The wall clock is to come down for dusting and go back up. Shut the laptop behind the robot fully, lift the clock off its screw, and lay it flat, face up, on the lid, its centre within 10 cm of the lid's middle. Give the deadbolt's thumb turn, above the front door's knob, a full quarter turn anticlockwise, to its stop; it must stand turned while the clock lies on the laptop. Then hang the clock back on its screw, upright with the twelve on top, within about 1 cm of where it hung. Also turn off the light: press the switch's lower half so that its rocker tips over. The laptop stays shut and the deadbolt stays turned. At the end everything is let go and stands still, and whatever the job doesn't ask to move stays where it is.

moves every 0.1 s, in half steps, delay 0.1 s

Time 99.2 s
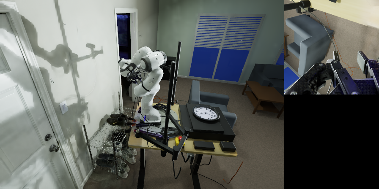C530 R502678625558580516419558507036e517584516

R712424464499570514500e437538420
R704428441501568516500e425540428
R691430420503566516500e414540437
R674436404505562514500e405542448
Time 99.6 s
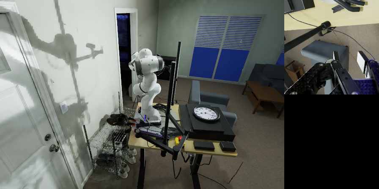C530 R535668620555584497423551539036e507589505

R655440388505560514500e399542459
R636444379505556514500e397542472
R616448375506552513500e399540483
R596452377506548513500e405538493
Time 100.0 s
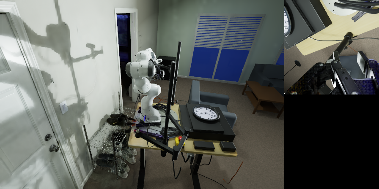C530 R555662607548587487435545562036e494595500

R576458381507542510500e412534501
R559464389507536510500e420530507
R542470400504530510500e433526512
R530474414504524510500e445520514
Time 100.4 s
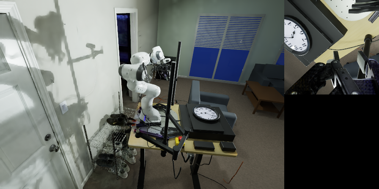C530 R569656588541589481452539579036e479600500

R519480432502518509500e460514512
R510484454500512508500e477508510
R502488472498506507500e491502505
R498492483497500508500
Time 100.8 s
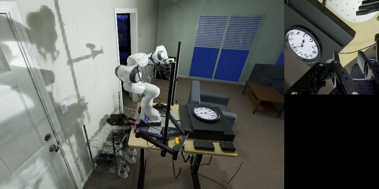C530 R572654581538590480460536584036e472603502

R495492488495498507500
R496494490495498507500
R496494490495498507500
R496494490495498507500
R496494493497498505500
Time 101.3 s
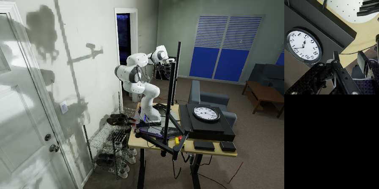C530 R572654580538590479459537584036e472603502

R500494497
hold
hold
R500502503
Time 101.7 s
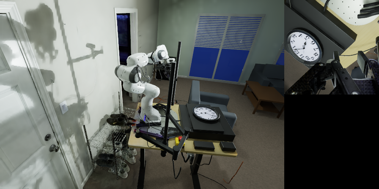C530 R572653579536591479458536583036e472603502

R500504503
R500502503
hold
hold
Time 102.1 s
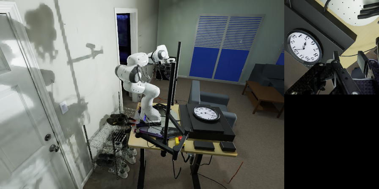C530 R572653579536591478458537583036e472603502

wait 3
R509504498
R519508494499500499500
R542518484493500495500
R567528475488498492500
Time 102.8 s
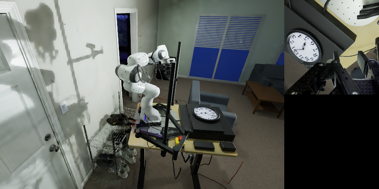C530 R572654579535591478458536583036e473602502

R590534468484496488500
R603540462482494486500
R600540462484494485500
R600540459483492483500
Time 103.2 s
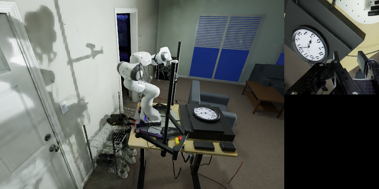C530 R582657576538589473459542581036e476598506

R597540459481490482500
R592540458481488482500
R590544457481486482500
R589546455481486482500
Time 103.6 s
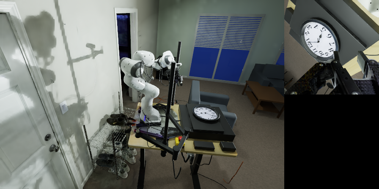C530 R595662570544583467460552576036e478593512

R585546457483486483500
R582550459480484483500
R580556461480482483500
R574556466481482485500e540466548
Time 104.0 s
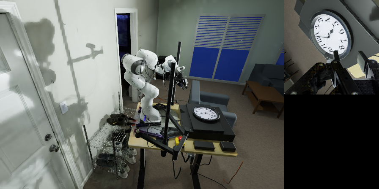C530 R607668564552576462459561568036e481589518

R567568470480482483500e548464551
R564574472478480485500
R552572480480480486500
R542584481479478489500
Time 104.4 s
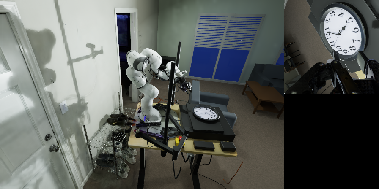C530 R618677557561566457459573554036e489583526

R534590483479476489500
R523584487482478492500
R509590489483476493500
R500586492485476495500
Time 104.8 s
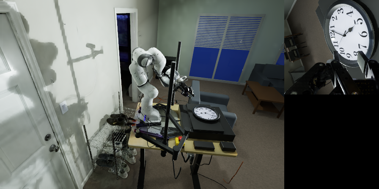C530 R623685554568558455459581542036e497580533

R495584494488476495500
R490568495493480498500
R487560498496482498500
R484550501497484500500
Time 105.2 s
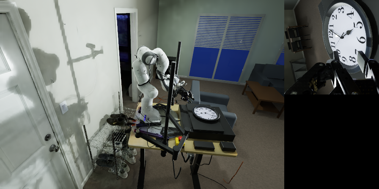C530 R624695552574551456458586530036e506578538

R482546500497486500500
R480542499499486501500
R480538496500488500500
R480532496500490500500
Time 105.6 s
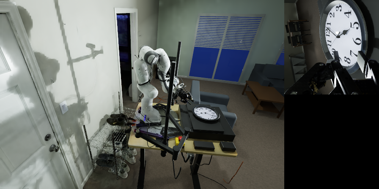C530 R624700552577550459457587524036e510578540

R480532496500492500500
R479530497500490500500
R480530496500490497500
R479524495501492499500
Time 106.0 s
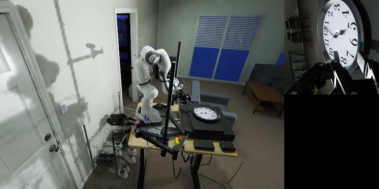C530 R624703552579548461456587520036e512577542

R480520496
R480514496
R482510498
R482510498
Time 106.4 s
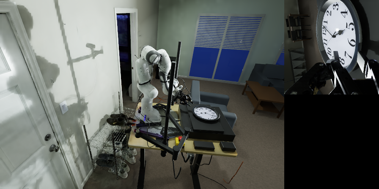C530 R623704551579548462456588519036e514577542

R482510498
R485508498
R489504499
R493500501
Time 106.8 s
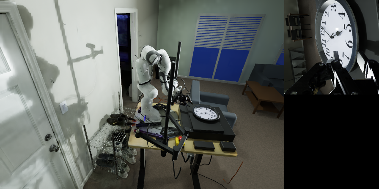C530 R622705551579548463456588520036e513577542

R496496504
R497496505
R498496507
R500498506
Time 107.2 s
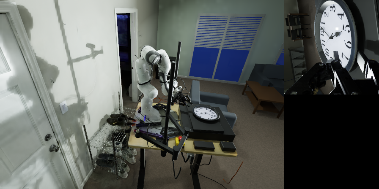C530 R621705550580548463456588520036e513577542

hold
hold
hold
hold
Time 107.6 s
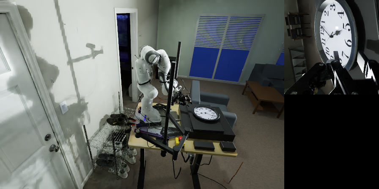C530 R621705551580548464456587520036e513577542

R503510497
R506516497497500500500
R512536495497502497500
R520556493496502496500
R529570490495502494500
R539576489493502493500
R537560496493500493500
